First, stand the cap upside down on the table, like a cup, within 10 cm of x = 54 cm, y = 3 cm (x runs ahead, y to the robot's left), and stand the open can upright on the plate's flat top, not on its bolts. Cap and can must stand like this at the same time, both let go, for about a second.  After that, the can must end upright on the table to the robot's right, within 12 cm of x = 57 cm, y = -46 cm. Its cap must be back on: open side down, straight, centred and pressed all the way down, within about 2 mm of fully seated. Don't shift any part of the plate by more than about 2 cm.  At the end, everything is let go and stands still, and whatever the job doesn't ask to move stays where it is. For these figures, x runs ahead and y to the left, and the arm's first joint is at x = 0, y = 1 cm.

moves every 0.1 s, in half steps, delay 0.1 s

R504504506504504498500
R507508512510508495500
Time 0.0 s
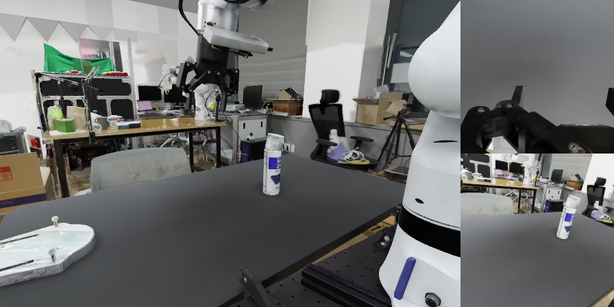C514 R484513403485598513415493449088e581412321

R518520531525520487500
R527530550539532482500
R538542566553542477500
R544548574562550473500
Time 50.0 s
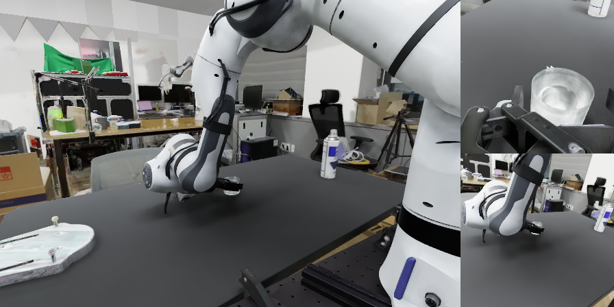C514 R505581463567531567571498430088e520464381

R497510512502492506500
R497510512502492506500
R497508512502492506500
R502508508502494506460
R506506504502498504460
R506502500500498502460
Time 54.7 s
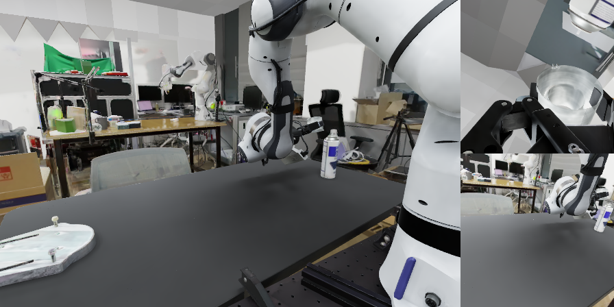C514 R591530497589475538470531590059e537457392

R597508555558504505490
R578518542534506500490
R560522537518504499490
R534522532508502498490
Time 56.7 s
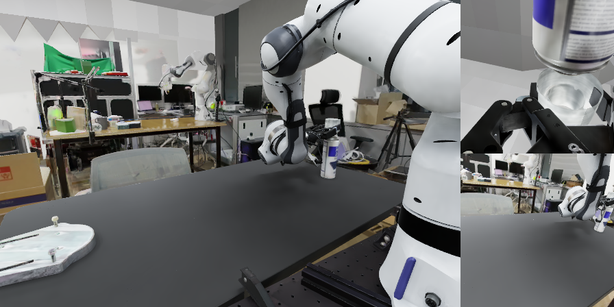C514 R611532508591468528471500596059e543471402

R498496494
R498496494
R498496496
R498498496
R498498496
R498500496
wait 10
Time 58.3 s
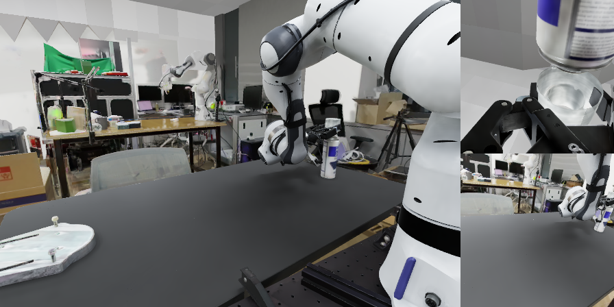C514 R611532507590467527471500596059e543471402

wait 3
R500508500
R500512500
R502526498
R502538498
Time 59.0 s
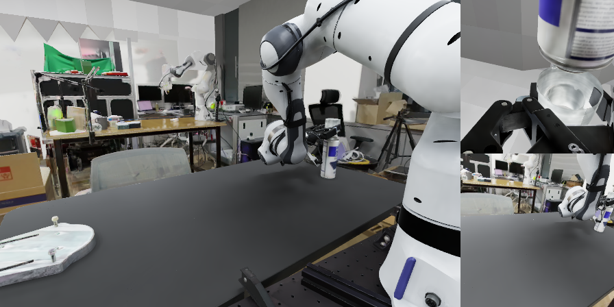C514 R611532507591468528471500596058e543471402

R504544500
R506548504
R506548506
R507546510
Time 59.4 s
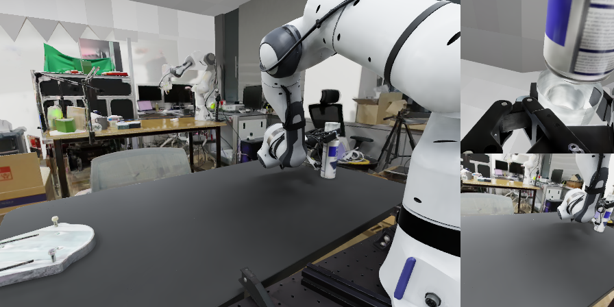C514 R610536505591469528471501596058e542472402

R507552512504500500490
R507558514502500504490
R507566514502498506490
R507578512499498510490
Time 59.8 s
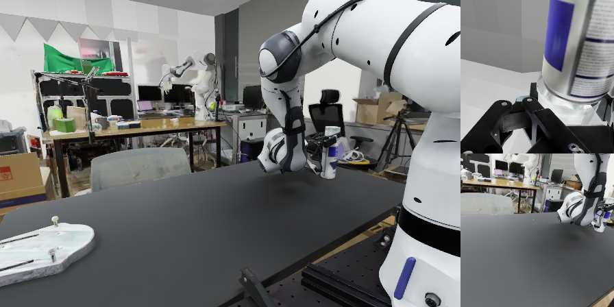C514 R610540505591469528471502596058e542475403

R508594508497498512490
R508608506495498514490
R508624504493496516490
R508642502491496520490
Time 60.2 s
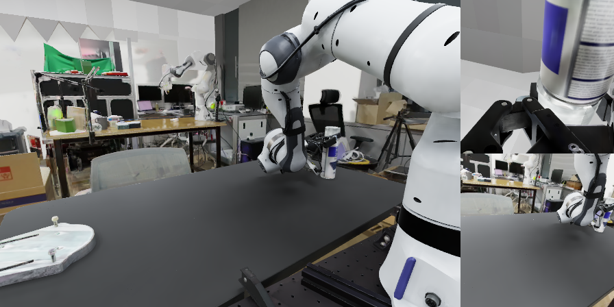C514 R611540505591469528471501596058e543475403

R508648502489496521490
R510656503487496523490
R510656501487496523490
R510656501487496521490
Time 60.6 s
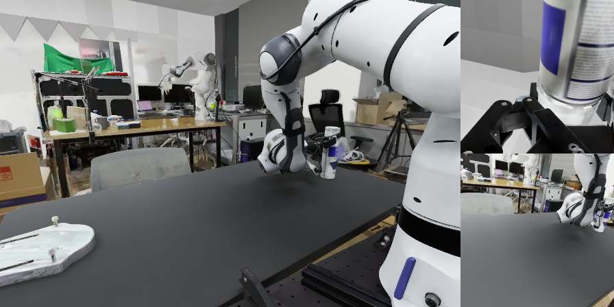C514 R611540505591468527471500596058e543476403

R510656501487496521490
R508656500487496521490
R510638501489496519490
R510638501489496519490
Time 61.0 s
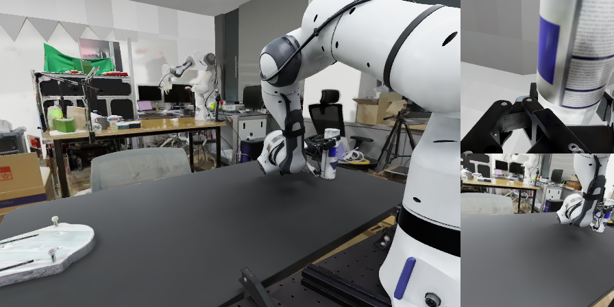C514 R611543505591470528471500596059e543477404

R510638501489496519490
R510638501489496519490
R504568500493498510529
R500500500500500500529
R500500500500500500529
R500496502500500498522
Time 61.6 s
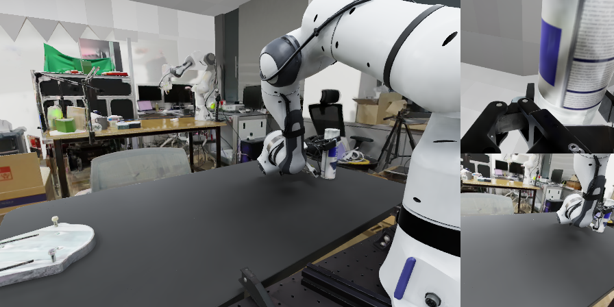C514 R610543505591470528471500596070e543477404

R492494500500500500514
R484494497500500500505
R456490490
R433488480498500502500
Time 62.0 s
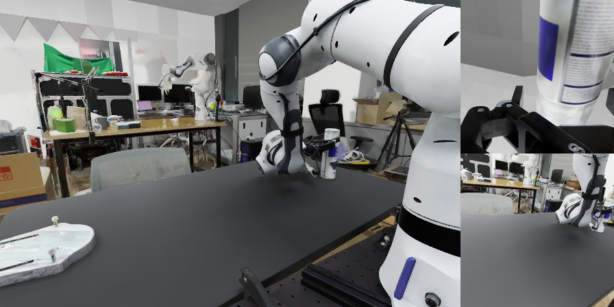C514 R609543505592471528471500596088e542476403

R407486471498500504500
R392486466498500506500
R400486467496502506500
R414486469496502506500
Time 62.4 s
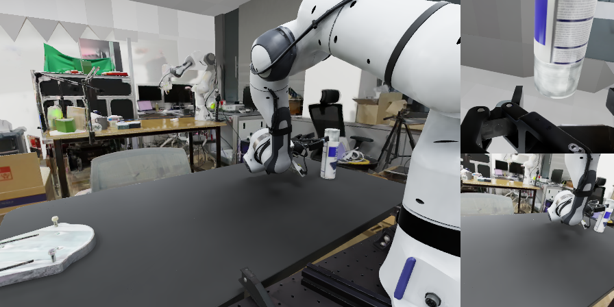C514 R594542501592473528470499595088e537474399

R445490479496502504500
R469492486
R492496494
R504498496
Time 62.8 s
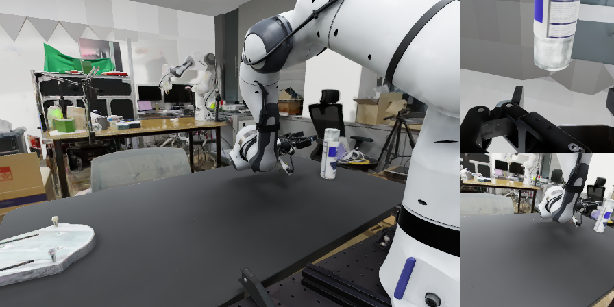C514 R584540498592475529470499595088e533471396

R508500498
R506500498
R506500500
R506500500
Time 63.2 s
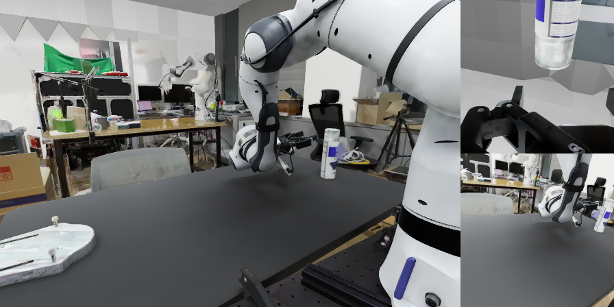C514 R584540497593475529470499595088e533471395

R506500500
R504500502
R504500502
hold
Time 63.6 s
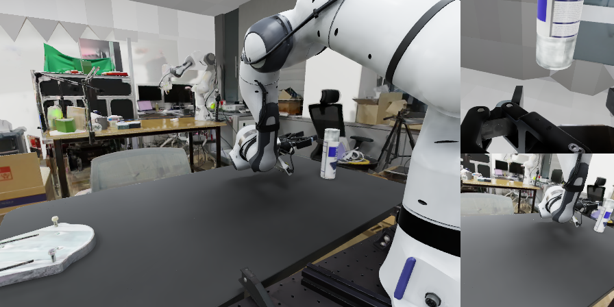C514 R584540497593475528471500596088e533471396

hold
hold
hold
hold
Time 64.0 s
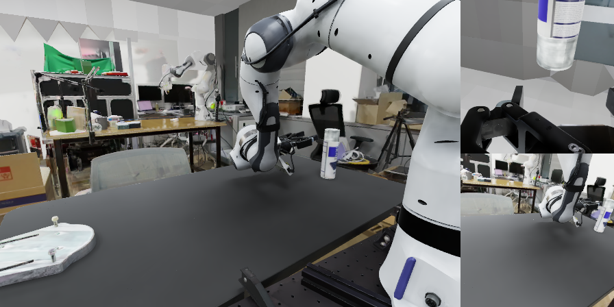C514 R584540497593475528471500596088e533471396

hold
hold
hold
hold
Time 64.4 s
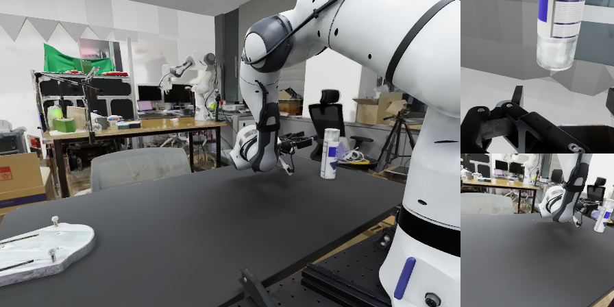C514 R584540497593475528471500596088e533471396

hold
hold
hold
hold
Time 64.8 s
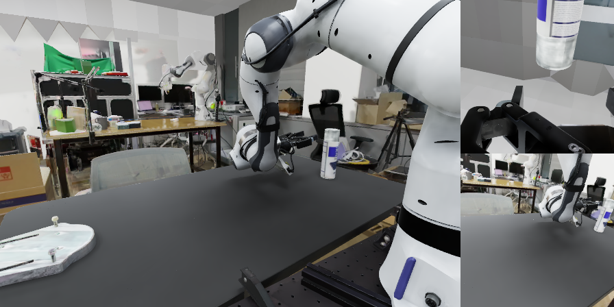C514 R584540497593475528471500596088e533471396

hold
hold
hold
hold
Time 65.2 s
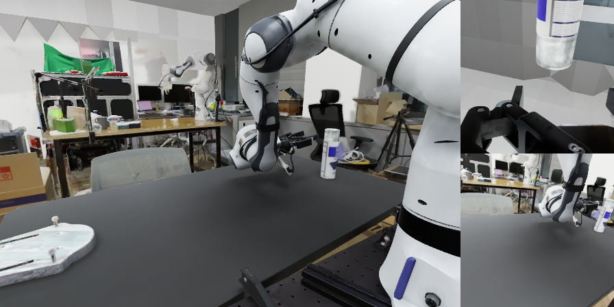C514 R584540497593475528471500596088e533471396

done
